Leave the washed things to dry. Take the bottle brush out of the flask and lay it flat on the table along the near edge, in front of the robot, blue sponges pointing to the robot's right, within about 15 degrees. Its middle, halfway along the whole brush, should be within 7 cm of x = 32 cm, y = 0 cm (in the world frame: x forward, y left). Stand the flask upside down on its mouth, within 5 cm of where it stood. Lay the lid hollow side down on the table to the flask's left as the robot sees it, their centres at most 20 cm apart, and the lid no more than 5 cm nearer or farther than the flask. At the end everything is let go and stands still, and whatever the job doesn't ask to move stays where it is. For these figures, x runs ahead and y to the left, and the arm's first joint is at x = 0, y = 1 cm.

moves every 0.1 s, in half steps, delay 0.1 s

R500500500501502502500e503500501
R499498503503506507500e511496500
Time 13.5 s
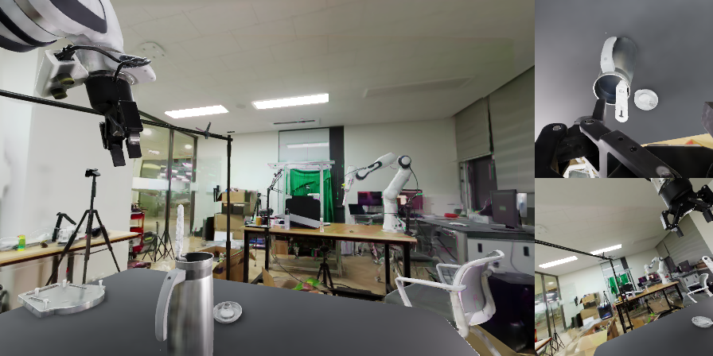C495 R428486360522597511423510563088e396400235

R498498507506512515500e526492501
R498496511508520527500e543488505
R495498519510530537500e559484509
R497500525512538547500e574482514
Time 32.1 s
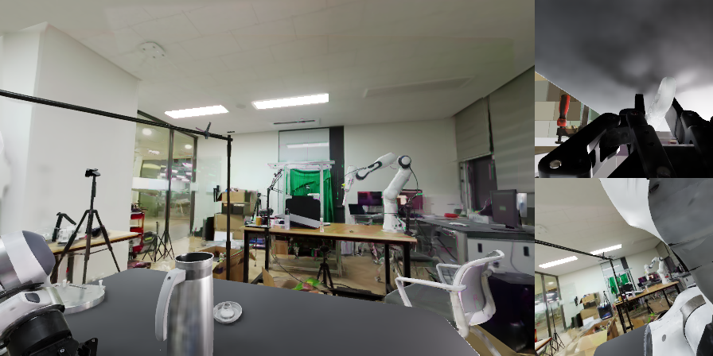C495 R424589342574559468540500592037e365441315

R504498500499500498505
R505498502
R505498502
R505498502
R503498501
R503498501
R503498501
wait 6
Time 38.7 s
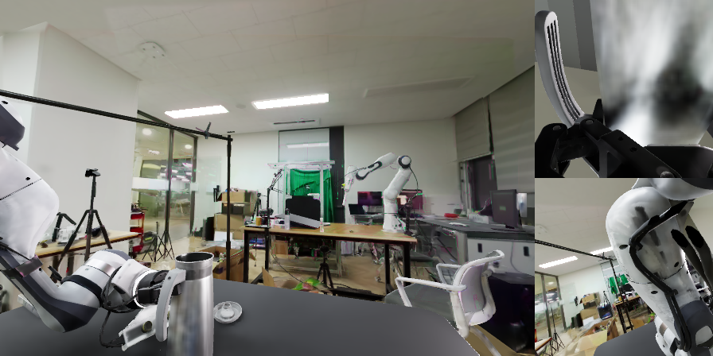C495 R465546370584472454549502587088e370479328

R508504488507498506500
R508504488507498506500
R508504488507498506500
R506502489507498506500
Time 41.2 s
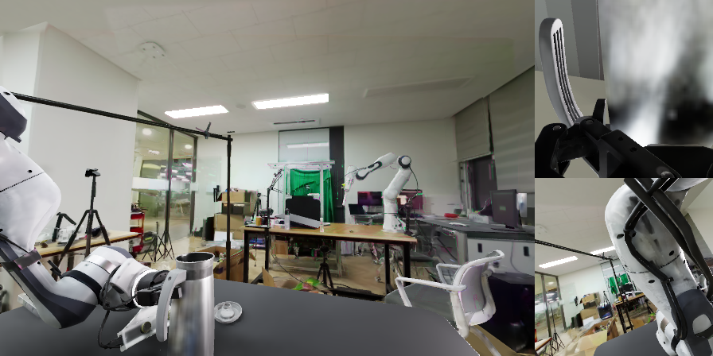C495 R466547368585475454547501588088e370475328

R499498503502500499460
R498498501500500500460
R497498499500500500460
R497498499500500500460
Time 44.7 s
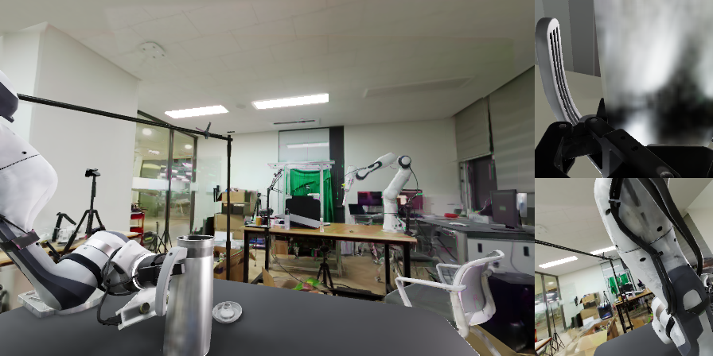C495 R466537369587474458546515587082e368465326

R498498494453502529490
R497496493453504529490
R499496492452504532490
R500496489452504532490
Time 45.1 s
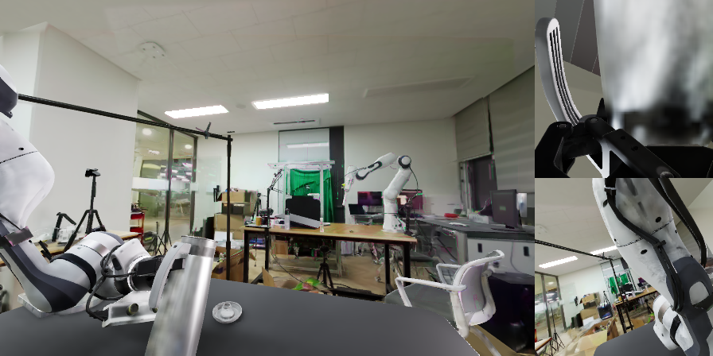C495 R465537369590475464543539581082e368462325

R502498489452504532490
R502500489452504532490
R502502489451504530490
R502504489451504530490
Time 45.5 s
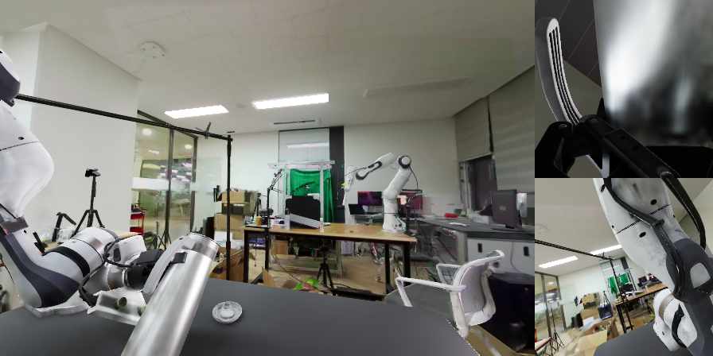C495 R465537369593480469537563569082e369456325

R502508489451504530490
R502510489451504530490
R500512489450504530490
R500514489450504530490
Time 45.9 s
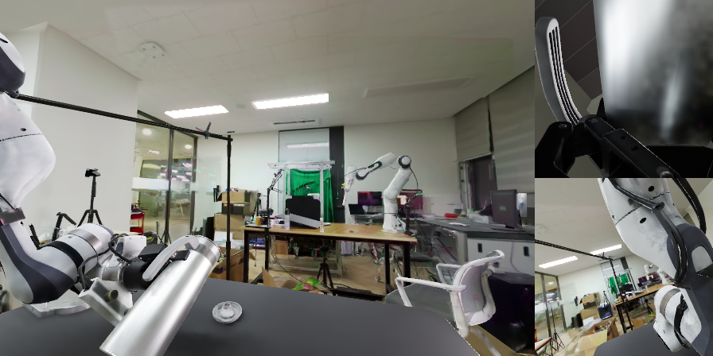C495 R465540369595485474527582550082e371451324

R502516489450506530490
R502518489451506530490
R502520489451504530490e520470501
R502522489451504530490e520472501
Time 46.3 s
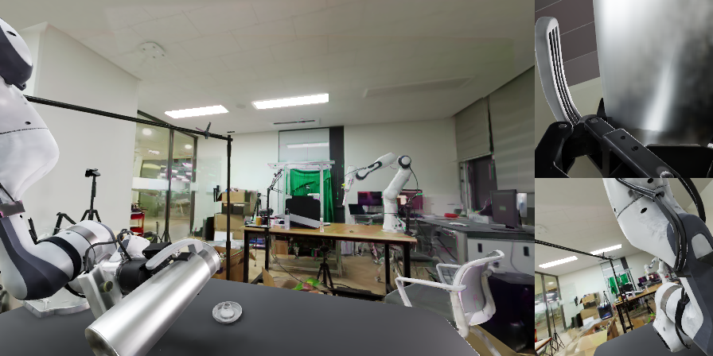C495 R464544368597493476514596525082e373447325

R502522489449504529490
R502522489449504529490
R502524489449504529490
R505524490451504528490
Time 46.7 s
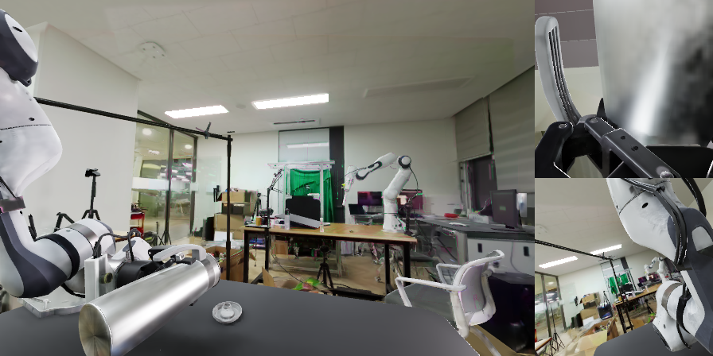C495 R464548368597499477501600500082e376445325

R505524490451504528490
R503524490451504528490
R502524489449504529490
R502524489449504529490
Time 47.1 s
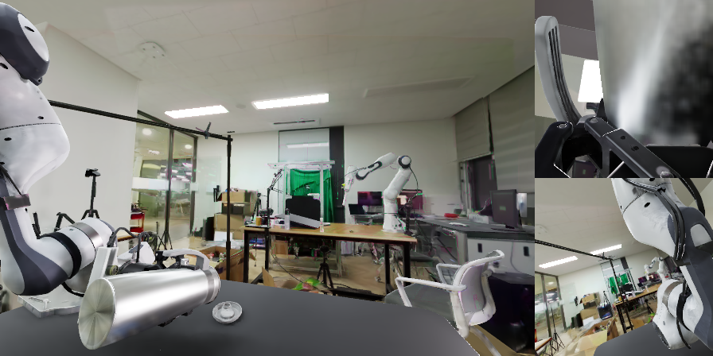C495 R464552367597505476489597478082e379443327

R503526490449504529490
R503528490451504528490
R503530492451506528490
R504532494451506528490
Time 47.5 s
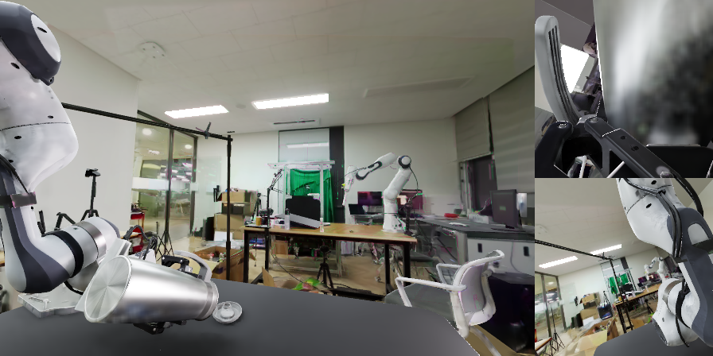C495 R464556366596512474477586454082e383442328

R503534497451506528490
R504536499451506528490
R501538497451506528490
R501542497451506528490
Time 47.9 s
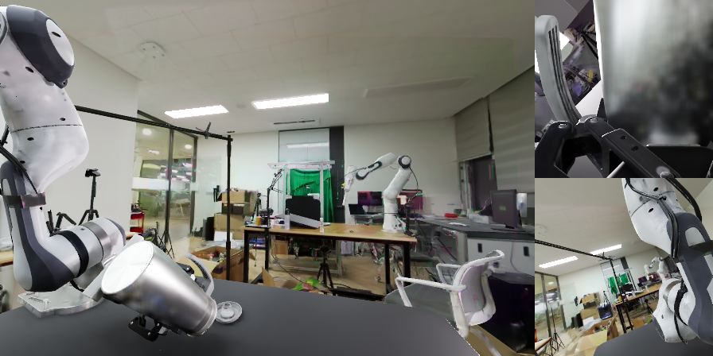C495 R464560366594518471467568434082e388442330

R500546496451506528490
R500548496450508526490
R502552493450508526490e518546525
R501556491449510524490
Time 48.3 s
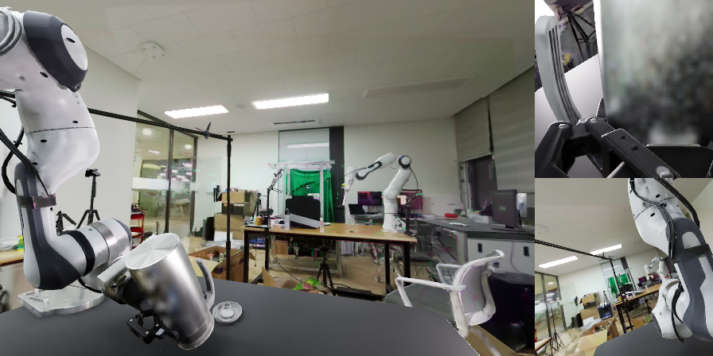C495 R464565366591523466459541418082e392444333

R501558491451510523490
R499560492451510523490
R499546492463510516490
R498542490468510512490
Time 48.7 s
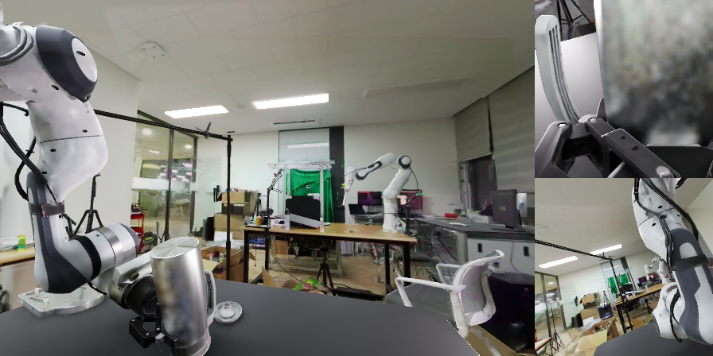C495 R464571367589527462457517412082e395448335

R497536488471510509490
R497532486471510507490
R496530484474512506490
R496530484481512501490
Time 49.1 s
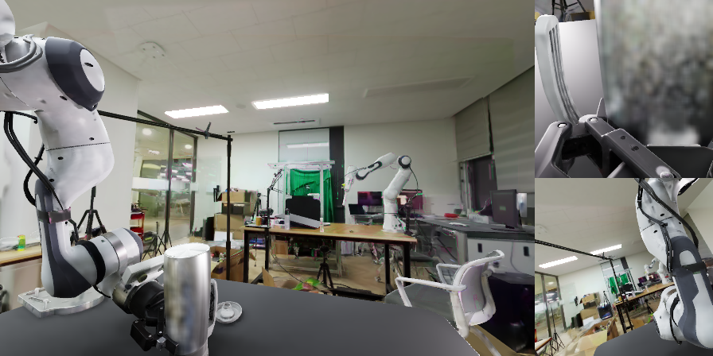C495 R464575367587527459457504410082e397451337

R496530484487512499490
R498530484490512497490
R498524484492512497490
R498518484494512496490
